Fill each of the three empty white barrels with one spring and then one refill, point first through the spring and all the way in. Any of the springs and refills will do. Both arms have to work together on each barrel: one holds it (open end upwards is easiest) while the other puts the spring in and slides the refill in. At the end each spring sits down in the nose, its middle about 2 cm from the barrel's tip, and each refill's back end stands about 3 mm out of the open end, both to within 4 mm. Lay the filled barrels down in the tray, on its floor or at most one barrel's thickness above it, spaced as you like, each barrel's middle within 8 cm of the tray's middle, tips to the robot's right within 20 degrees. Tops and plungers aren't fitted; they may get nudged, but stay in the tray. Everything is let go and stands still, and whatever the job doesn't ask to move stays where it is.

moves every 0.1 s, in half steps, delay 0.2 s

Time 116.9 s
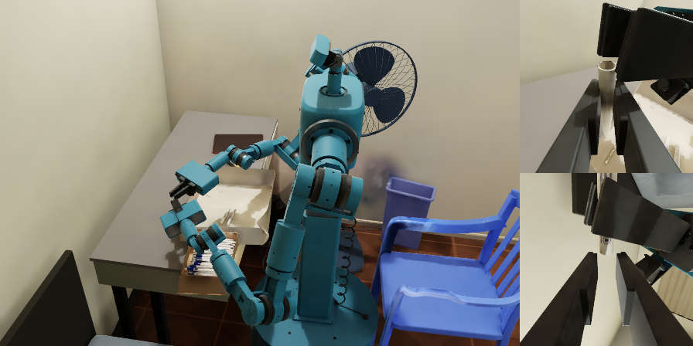C534 R424764606435514425576508435015e528777711 L424774610464514592588473539009e500771482

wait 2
R507494509
R517488520
R527490531513500494500
R534494540525498490500
R518524528538496487500
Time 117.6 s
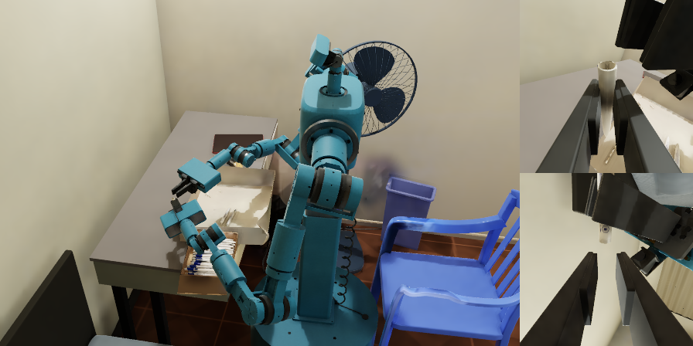C534 R427763608435516425576509436015e527776713 L424774610464514592588473539009e500771482

R500552514552496481500
R498558514556494480500
R503562520556492480500
R508566529556492480500
R513566533554490480500
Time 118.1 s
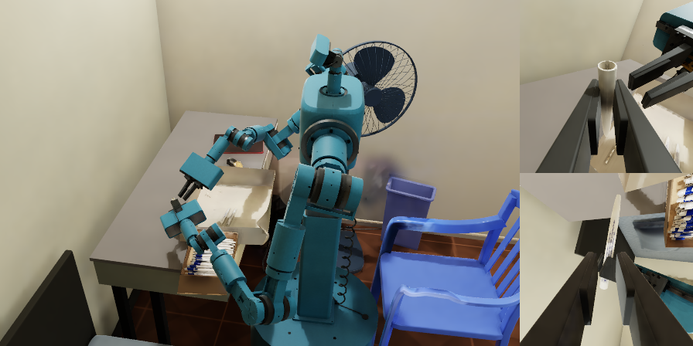C534 R430775616445557440581521445015e511764718 L424774610464514592588473539009e500771482

R515568538554490480500
R518570544554490480500
R521570548552490479500
R523572551551490477500
R520570544542490480500
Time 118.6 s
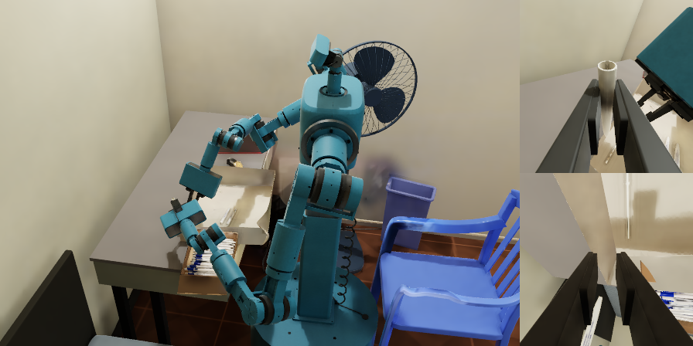C534 R435796627465590476591526467015e497748710 L424774610464514592588473539009e500771482

R515566536534492485500
R505552523521496491500
R497536506506500497500
R496520503
R500506500
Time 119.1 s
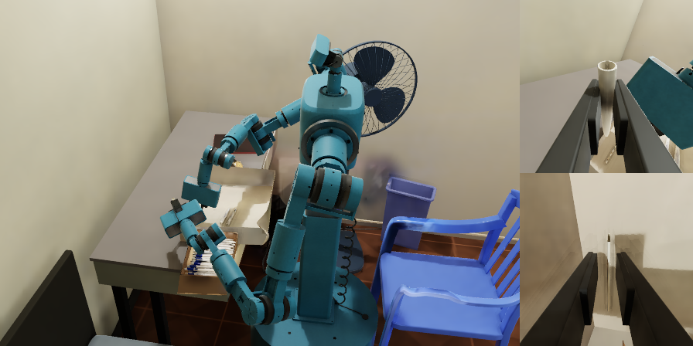C534 R439813638479598504596521481015e495743698 L424774610464514592588473539009e500771482

hold
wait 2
R500504500
hold
R500502500500498500500
R498504500
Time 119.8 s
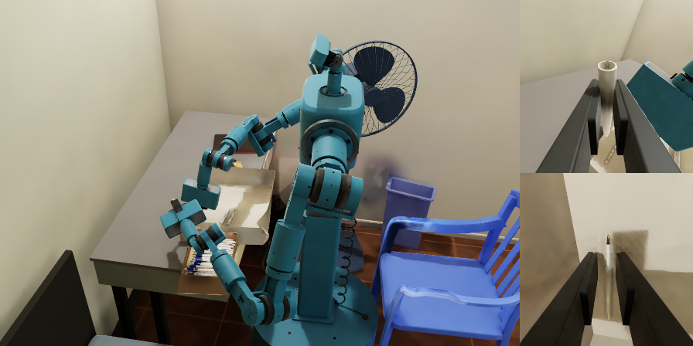C534 R439815638480598504596521480015e495743697 L424774610464514592588473539009e500771482

hold
R500502500
R500504498500498500500
hold
R500502502
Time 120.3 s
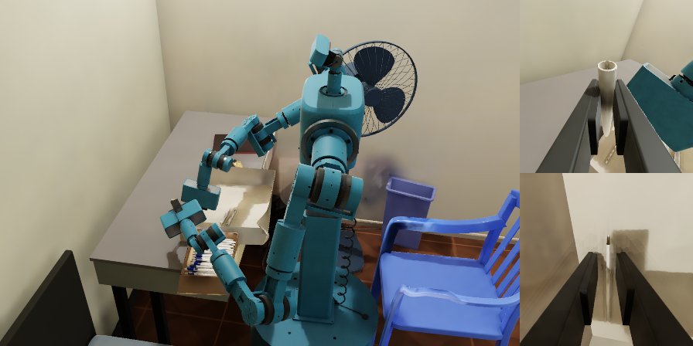C534 R439816637480598504596521482015e495743697 L424774610464514592588473539009e500771482

R500504500
R500504500
R500504502
R500504500
R500504500
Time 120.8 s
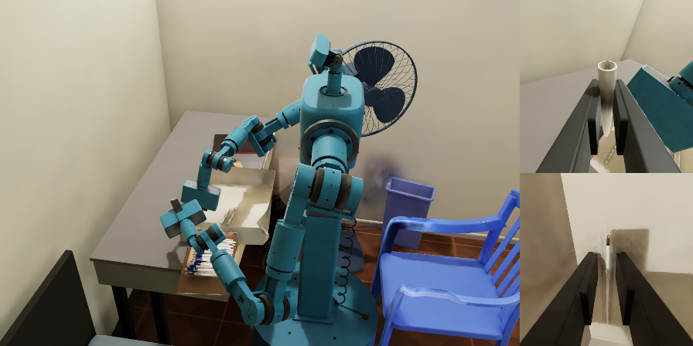C534 R439817637480598504596521482015e495744697 L424774610464514592588473539009e500771482

R500504500
R500504500
R500500500
hold
hold
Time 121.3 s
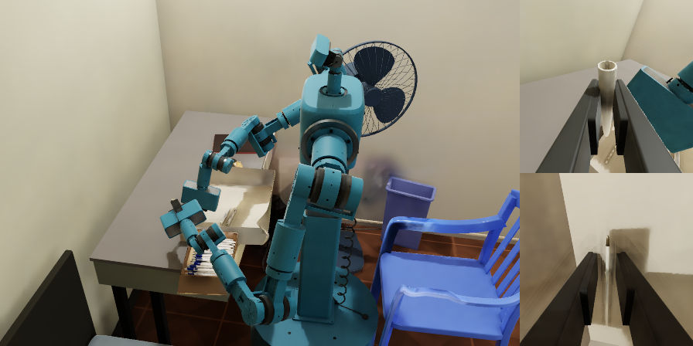C534 R439817637480598504596521483015e496744697 L424774610464514592588473539009e500771482

R502498500
R502496502
hold
R500500500500500500495
R500502500500500500495
R500502500500500500495
R502500500500500500495
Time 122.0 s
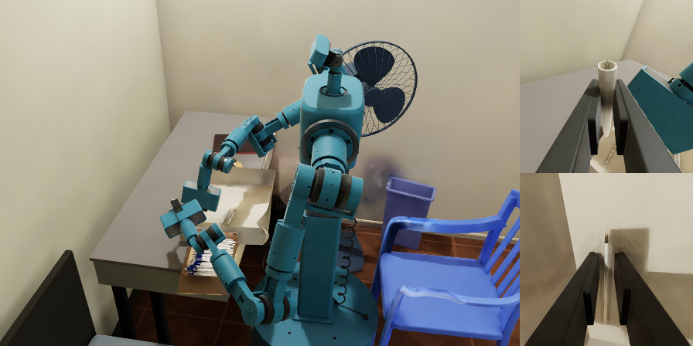C534 R439817637479598504596521483012e496744697 L424774610464514592588473539009e500771482

R500500500500500500495
hold
hold
hold
hold
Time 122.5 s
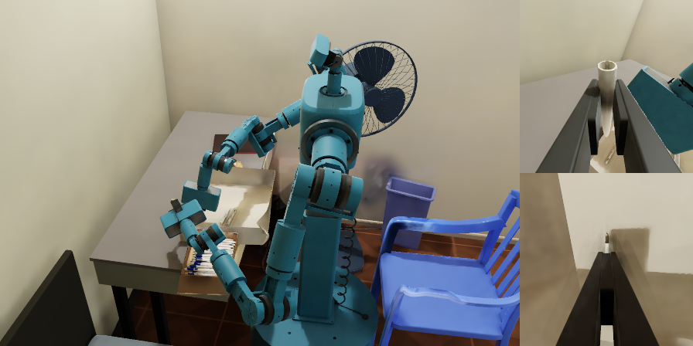C534 R439817637479598504596521483000e496744697 L424774610464514592588473539009e500771482

R516500502
R531502504
R543504504
R551502505
R545500504
R537502505
R518500501
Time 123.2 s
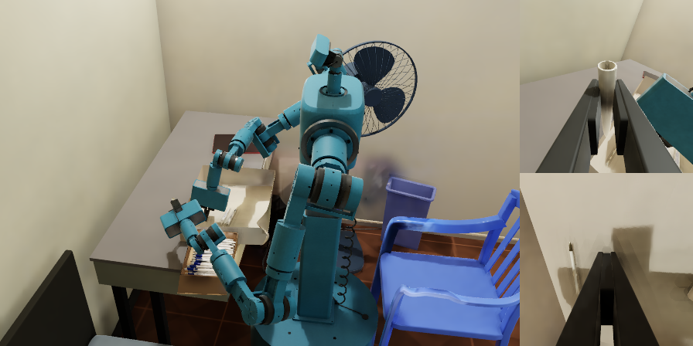C534 R449817638479598503596521483000e498749702 L424774610464514592588473539009e500771482

R504496499
R500496500500500500513
R500498500500500500513
R500500500500500500506
hold
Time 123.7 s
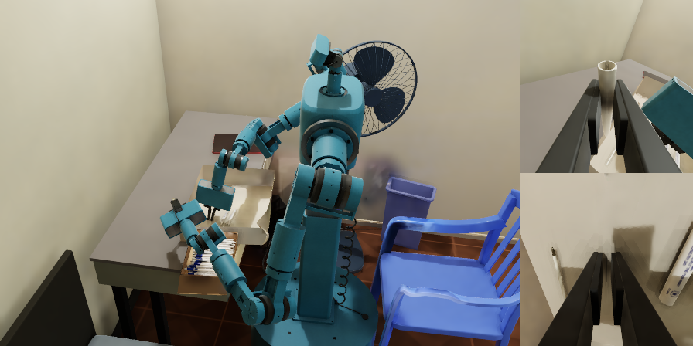C534 R452817638479598503596521483010e499751703 L424774610464514592588473539009e500771482

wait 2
R499488492496502503500
R498478486494506503500
R493470465481518507500
R488462443465528511500
R491478453457506498500
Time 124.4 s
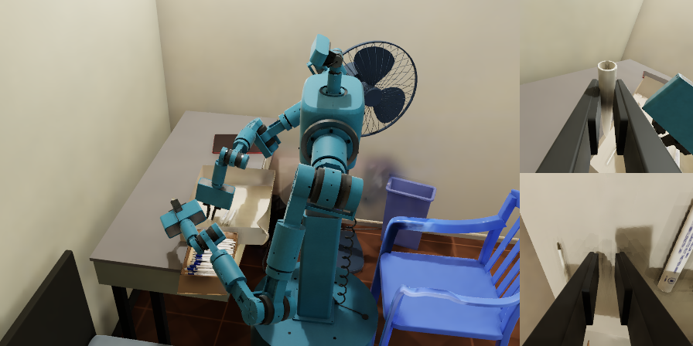C534 R452814636477597500595522477013e499751704 L424774610464514592588473539009e500771482

R495494464454484486500
R493508479461478483500
R495518480469472482500
R496524484484484488500
R494528489495496497500
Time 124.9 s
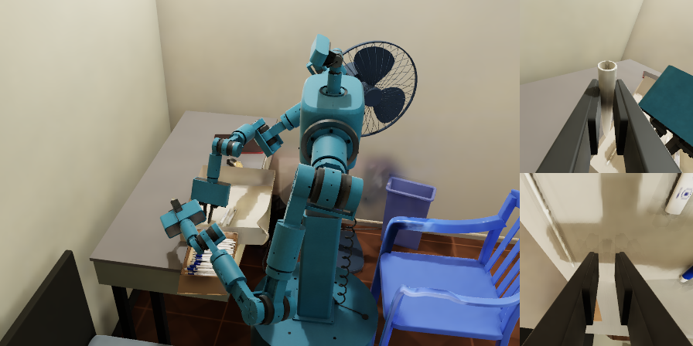C534 R450811624487592462597504478013e502755712 L424774610464514592588473539009e500771482

R499518492
R502504498
hold
hold
R501492508506502503500
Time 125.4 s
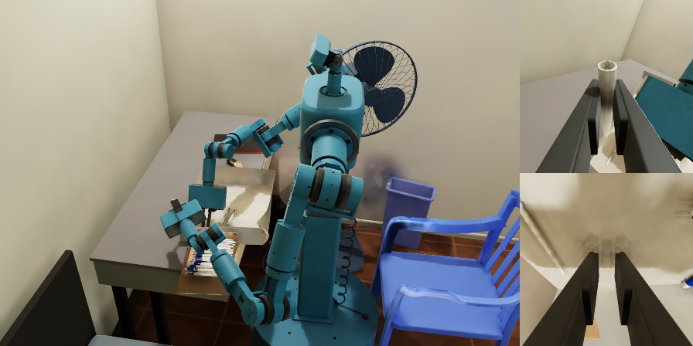C534 R449815623492590458598500482013e502755712 L424774610464514592588473539009e500771482

R502482516513502506500
R498466527526502511500
R493452537539504517500
R455484510534504515500
R421522481527504508500
R447530483517502504500
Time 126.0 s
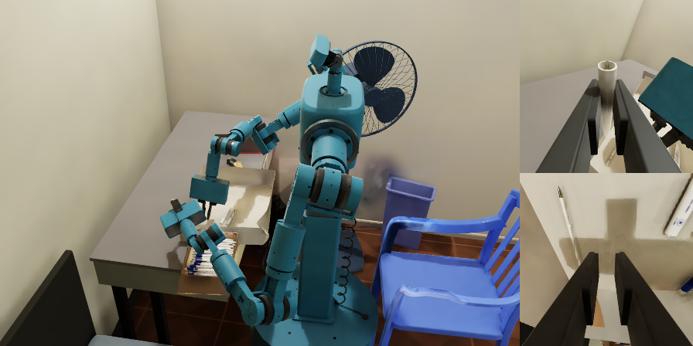C534 R447809628483596479597513480013e498750709 L424774610464514592588473539009e500771482

R480528489
R494520497
R498504502
hold
hold
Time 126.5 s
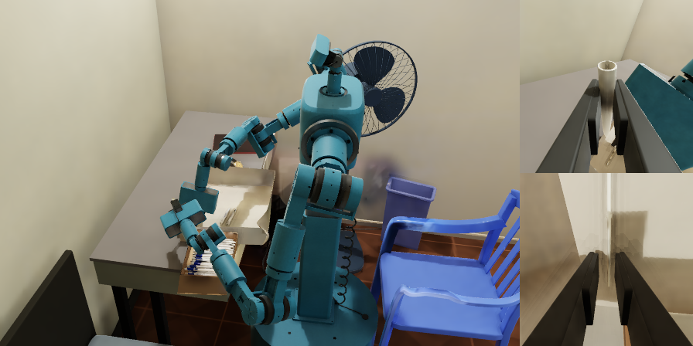C534 R437814626480597490596518480013e496744696 L424774610464514592588473539009e500771482

hold
R500502500
R500504498
hold
R500504500
R500506500500498500500
R500504500
R500504500
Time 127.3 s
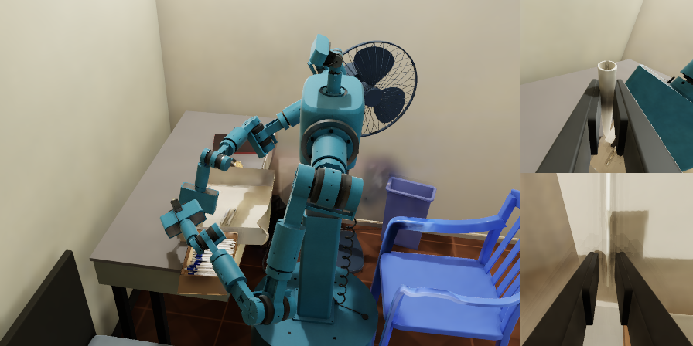C534 R437815626480597489596518481013e496744696 L424774610464514592588473539009e500771482

R500504500500498500500
hold
R500504500
R500504500
R500504500
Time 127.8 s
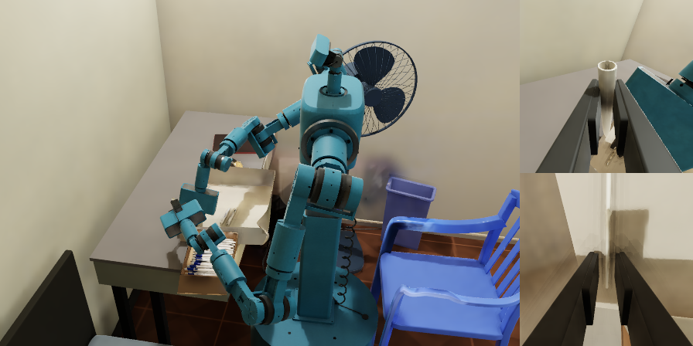C534 R437816626480597489597518482013e496744696 L424774610464514592588473539009e500771482

R500504500
R500504500
R500504500
R502504500
R500500500
